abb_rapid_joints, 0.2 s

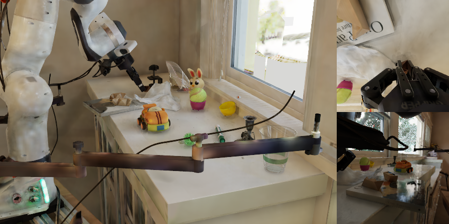R joints -1 16 35 -120 -57 138 98, 572 287 32, 47 -20 -86, 39 92 0, 20. Camera -326 -1121 515, 56 76 -33, 81 -59 0
MoveAbsJ [-0.7,16.5,34.7,-119.7,-57.2,138.4,98.0], vmax, fine, tool0;
g_MoveTo 19.7;

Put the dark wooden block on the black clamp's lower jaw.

MoveAbsJ [-0.7,19.4,34.2,-117.2,-58.2,138.6,96.1], vmax, fine, tool0;
g_MoveTo 0.0;
